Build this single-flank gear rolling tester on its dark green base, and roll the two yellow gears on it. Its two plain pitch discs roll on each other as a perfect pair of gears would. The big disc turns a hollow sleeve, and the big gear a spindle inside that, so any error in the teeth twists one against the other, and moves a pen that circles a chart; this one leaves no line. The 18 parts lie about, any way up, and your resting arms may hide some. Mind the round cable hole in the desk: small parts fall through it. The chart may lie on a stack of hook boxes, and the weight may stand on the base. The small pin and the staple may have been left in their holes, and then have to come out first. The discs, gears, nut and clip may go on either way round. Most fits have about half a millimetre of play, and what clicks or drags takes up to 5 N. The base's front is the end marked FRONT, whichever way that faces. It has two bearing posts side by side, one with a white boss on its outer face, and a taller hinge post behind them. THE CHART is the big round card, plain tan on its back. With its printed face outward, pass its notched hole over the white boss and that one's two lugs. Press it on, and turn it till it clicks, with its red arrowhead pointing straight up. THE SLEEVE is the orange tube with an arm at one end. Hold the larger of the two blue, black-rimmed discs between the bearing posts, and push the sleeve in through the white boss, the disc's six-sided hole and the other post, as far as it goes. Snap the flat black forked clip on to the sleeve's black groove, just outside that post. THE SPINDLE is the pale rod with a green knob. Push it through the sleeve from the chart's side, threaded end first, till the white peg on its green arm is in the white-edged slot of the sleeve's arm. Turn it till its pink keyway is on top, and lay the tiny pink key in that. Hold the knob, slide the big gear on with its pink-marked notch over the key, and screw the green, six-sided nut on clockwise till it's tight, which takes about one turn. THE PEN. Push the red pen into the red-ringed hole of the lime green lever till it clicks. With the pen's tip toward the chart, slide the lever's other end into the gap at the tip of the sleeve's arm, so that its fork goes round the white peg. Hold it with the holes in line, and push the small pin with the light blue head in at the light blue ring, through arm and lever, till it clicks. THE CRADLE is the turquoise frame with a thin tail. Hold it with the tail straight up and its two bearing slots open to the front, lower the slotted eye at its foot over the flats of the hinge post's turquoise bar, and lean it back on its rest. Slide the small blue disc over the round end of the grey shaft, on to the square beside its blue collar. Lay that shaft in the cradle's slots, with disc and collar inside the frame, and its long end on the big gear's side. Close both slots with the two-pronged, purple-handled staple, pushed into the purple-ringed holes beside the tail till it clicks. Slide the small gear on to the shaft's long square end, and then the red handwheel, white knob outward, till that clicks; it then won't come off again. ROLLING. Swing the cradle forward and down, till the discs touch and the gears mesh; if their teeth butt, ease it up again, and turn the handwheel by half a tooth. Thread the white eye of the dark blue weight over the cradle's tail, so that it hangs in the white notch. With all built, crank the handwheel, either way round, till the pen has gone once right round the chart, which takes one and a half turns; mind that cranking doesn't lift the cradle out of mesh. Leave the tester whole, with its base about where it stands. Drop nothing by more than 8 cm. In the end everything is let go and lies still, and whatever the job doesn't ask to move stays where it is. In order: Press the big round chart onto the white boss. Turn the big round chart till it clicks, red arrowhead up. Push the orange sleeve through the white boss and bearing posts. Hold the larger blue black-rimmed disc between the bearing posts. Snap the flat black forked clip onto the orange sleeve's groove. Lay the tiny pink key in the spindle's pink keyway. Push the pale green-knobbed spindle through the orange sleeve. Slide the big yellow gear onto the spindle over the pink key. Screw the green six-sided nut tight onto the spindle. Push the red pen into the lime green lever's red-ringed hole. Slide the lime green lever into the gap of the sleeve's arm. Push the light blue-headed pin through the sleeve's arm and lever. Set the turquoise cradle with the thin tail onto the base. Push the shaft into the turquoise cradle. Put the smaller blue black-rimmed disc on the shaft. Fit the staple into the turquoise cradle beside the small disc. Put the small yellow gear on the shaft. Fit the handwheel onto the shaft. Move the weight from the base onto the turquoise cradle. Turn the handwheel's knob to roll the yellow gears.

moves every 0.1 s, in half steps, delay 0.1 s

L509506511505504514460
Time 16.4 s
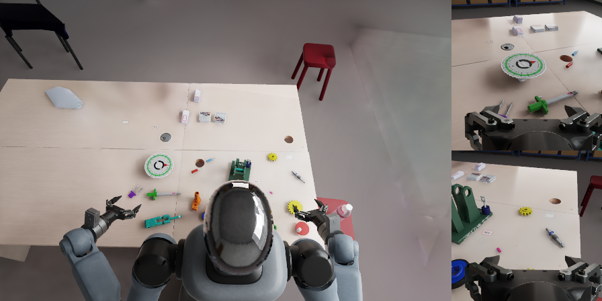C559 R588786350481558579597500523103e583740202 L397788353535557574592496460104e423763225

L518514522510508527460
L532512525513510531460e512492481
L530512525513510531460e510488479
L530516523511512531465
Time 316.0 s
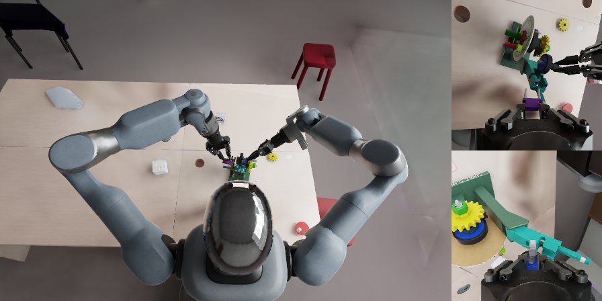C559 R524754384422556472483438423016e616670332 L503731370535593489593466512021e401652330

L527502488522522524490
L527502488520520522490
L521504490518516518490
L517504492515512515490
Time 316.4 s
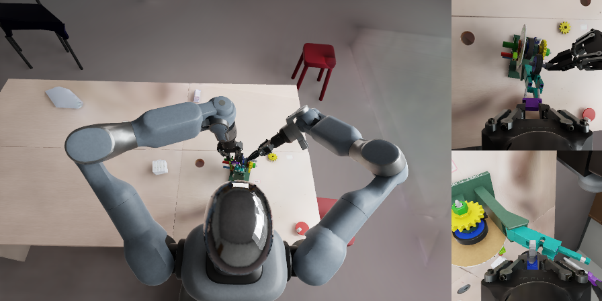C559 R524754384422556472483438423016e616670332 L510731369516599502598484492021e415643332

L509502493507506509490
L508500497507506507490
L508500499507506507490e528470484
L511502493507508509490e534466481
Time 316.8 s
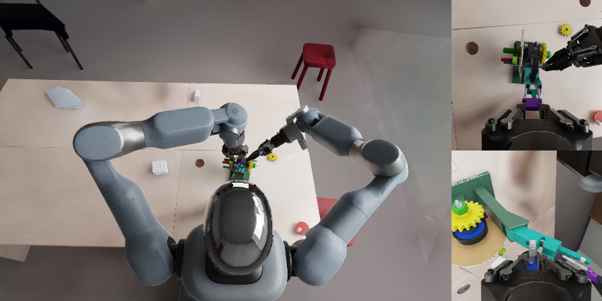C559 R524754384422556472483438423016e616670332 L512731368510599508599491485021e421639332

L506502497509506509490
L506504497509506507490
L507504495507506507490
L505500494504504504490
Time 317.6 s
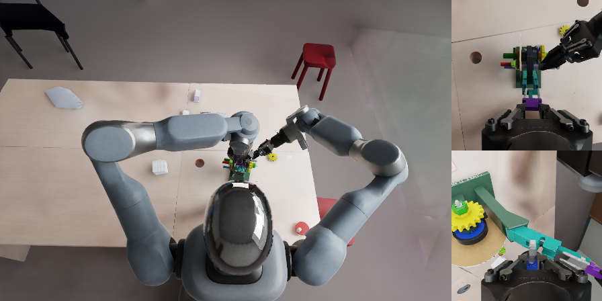C559 R524754384422556472483438423016e616670332 L515732367504599515598499479021e429633329

hold
R499504494504498500490
R497506490
R497506488504498500490
R499506492
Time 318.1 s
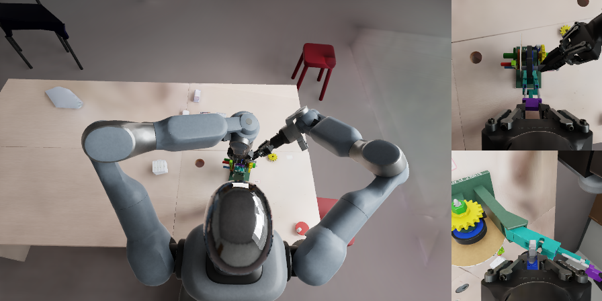C559 R524754383422556473484439422016e616670331 L515732367504599515598499479021e429633329

R501504494
R501504494
R501504494
R501504492
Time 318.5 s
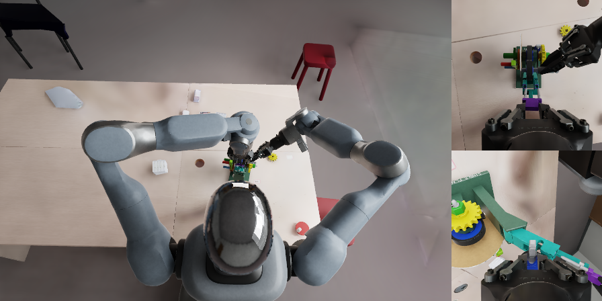C559 R523754382422556473484440422016e617670331 L515732367504599515598499479021e429633329

R501504492
R501506490
R499506490
R499506490
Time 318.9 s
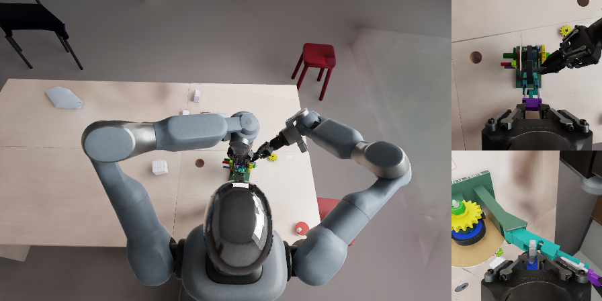C559 R523754382421556474484441421016e618670330 L515732367504599515598499479021e429633329

R499506490
R499506490
R499504490
R499504492
R501504492
R501504492
R499504492
R499502494
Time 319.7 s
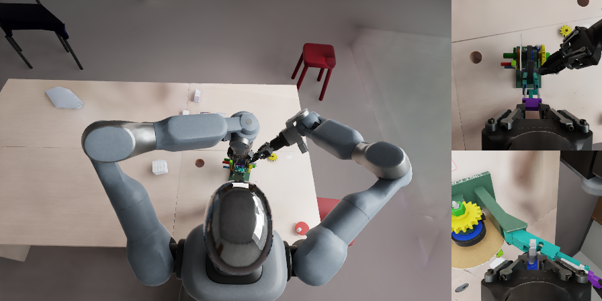C559 R524755381422556474484441421016e618670330 L515732367504599515598499479021e429633329

R498500496
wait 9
R497506486498496496490
R494510475499494494490
R492510473499494494490
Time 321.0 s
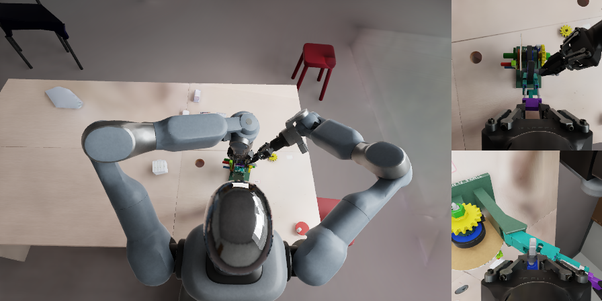C559 R524756380423558473484441421016e618670330 L515732367504599515598499479021e429633329

R492508475498494496490
R492506479498494496490
R490504481498494496490
R490504481500494498490
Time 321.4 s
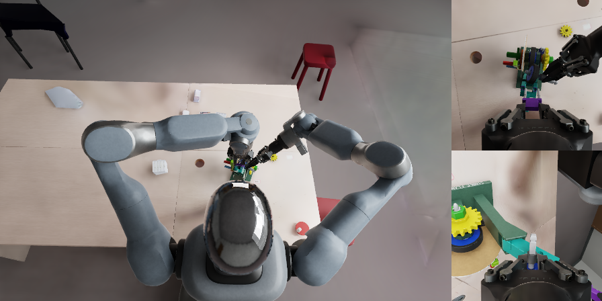C559 R524758377426561470483441421016e617668330 L515732367504599515598499479021e429633329

R491502487
R493502487
R493504485
R493502489
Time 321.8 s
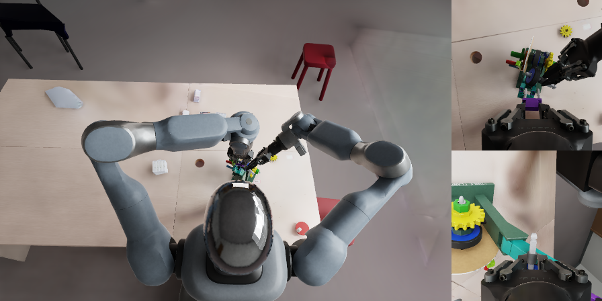C559 R523758374427561469484441421016e617668330 L515732367504599515598499479021e429633329

R495500493
R494500497
R494498499
R494498501
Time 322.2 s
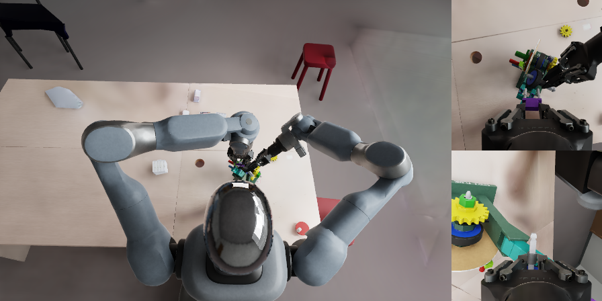C559 R523759373427561469484441421016e617668330 L515732367504599515598499479021e429633329

R494498501
R494496501
R494496501
R494498501
R494498501
R494496501
R494496501
R494496501
R496498500
R500498500
R502498500
R502498500
R502496502
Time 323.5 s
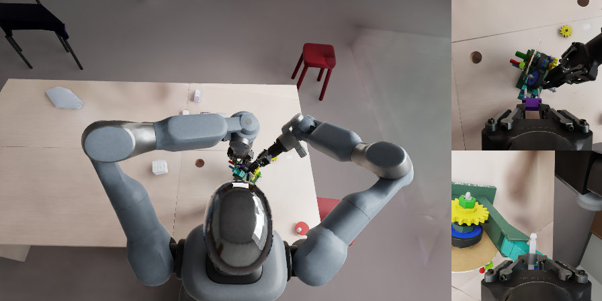C559 R524759373428561468485441421016e617668329 L515732367504599515598499479021e429633329

R502494504
R501492508
R503492510
R505492513
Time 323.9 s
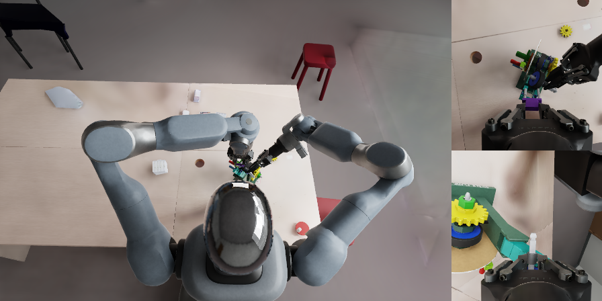C559 R524759372427561468485440421016e618668329 L515732367504599515598499479021e429633329

R507492515
R506492517
R508494519
R506496519
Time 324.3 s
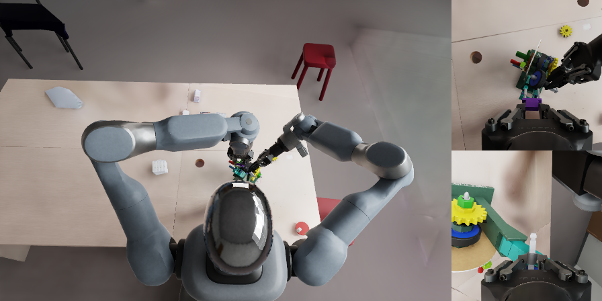C559 R525758372427560467486440421016e618668329 L515732367504599515598499479021e429633329

R503496516
R503496512
R503496512
R503496512
R503496512
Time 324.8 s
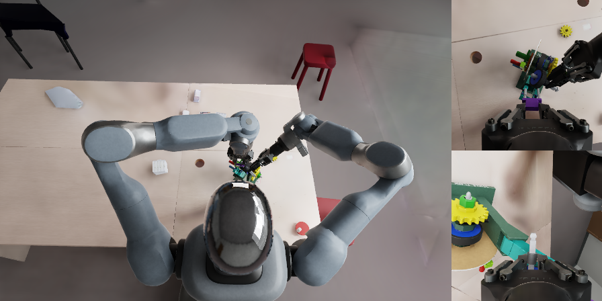C559 R525758373427560467486440421016e618668329 L515732367504599515598499479021e429633329

R501498510
R501498506
R500500504
hold
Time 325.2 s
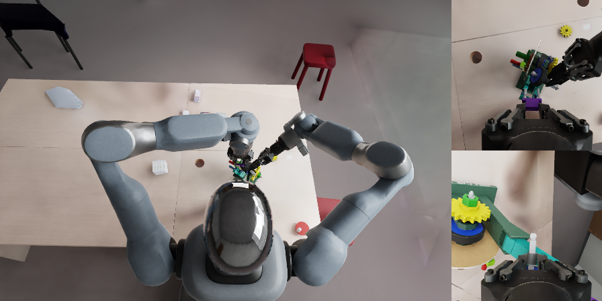C559 R525758374427561468485441421016e617668329 L515732367504599515598499479021e429633329

hold
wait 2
Re481476506
Re463454513
R504502500e453446514
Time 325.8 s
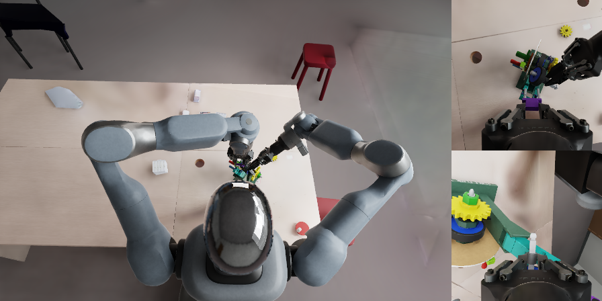C559 R525758374427560468486441421016e616666330 L515732367504599515598499479021e429633329

R504500500e446446515
R504500500e438444516
R506498503e438446514
R506498505
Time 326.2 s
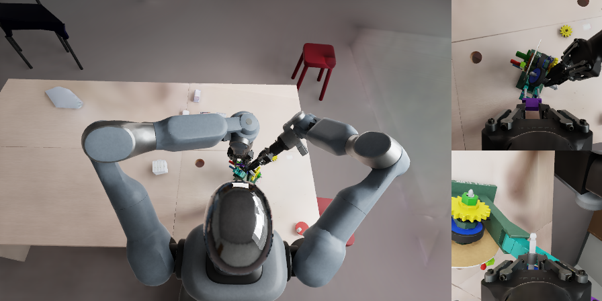C559 R525758374427560468486440421016e608658333 L515732367504599515598499479021e429633329

R506498505
R502498504
hold
hold
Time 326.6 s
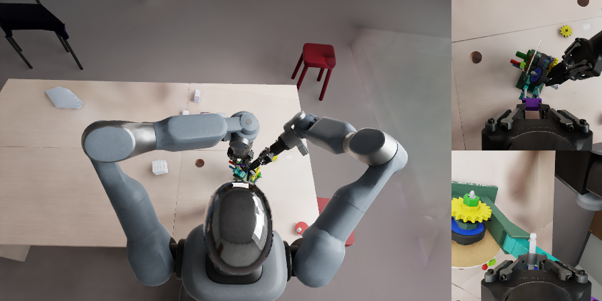C559 R525758374427561468485441421016e603654334 L515732367504599515598499479021e429633329

R502496500493500485490 L496484496
R502494500489498471490 L491466491
R500488504491496469490 L491458493
R502490504490498473490 L494462495
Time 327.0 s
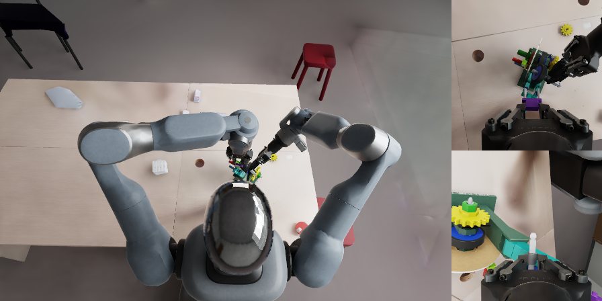C559 R525757374436568464478439424016e596650335 L513728365503599514598500479021e427632327

R504496502492498479490 L496470498
R504498504496498482490 L498476498
R504498504496500484490 L498478498e500486480
R502496502497500488490e482494504 L498480498e500486480
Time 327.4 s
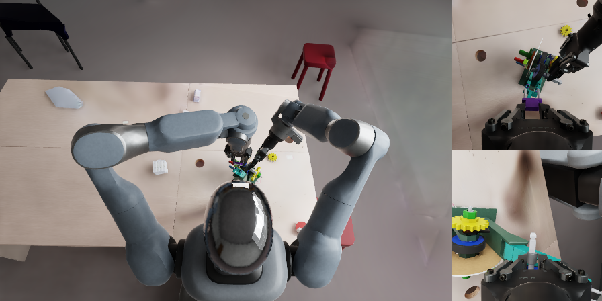C559 R526756374447574459470438427016e587646337 L512723364503599514598500479021e426630324

R504498502497498490490e488498503 L496484502
R502498502497498492490 L496488500
R500498504499500492490 L498488500
R500500500499500494490 L500490502
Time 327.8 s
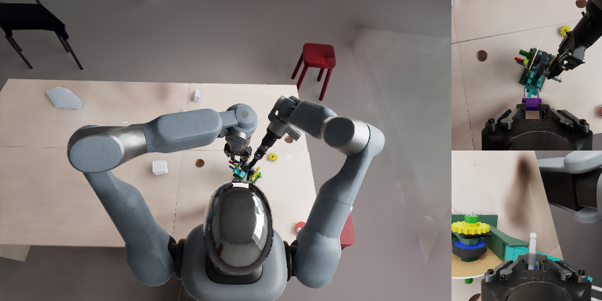C559 R526755374453577457466439429016e583644338 L511720363503599514598500479021e426629322

R502498500494498483490 L500494502
R504494500489496471490 L500496502
R497496506494498481490
R501500506
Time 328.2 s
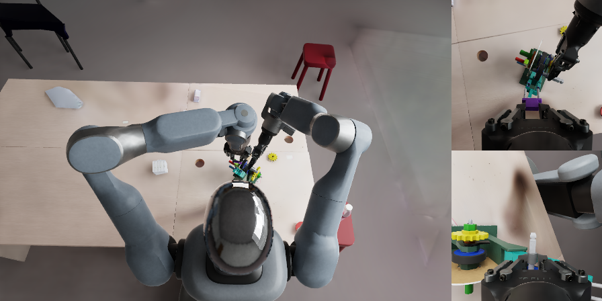C559 R526754373464580452459440431016e576643339 L511719363503599514598500479021e425628321

R504502502
hold
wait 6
R500502496
R499506494502500498490
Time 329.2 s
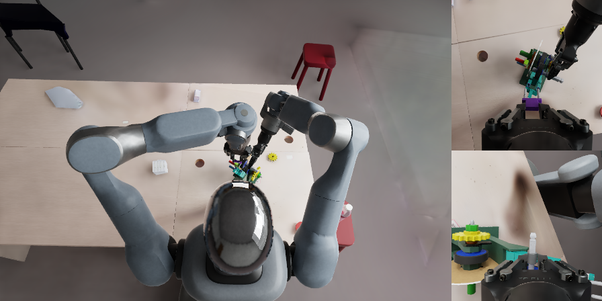C559 R526755374465580452458440432016e575643340 L511719363504599514598500479021e425628321

R497506492
R495502489
R493502489
R493502489
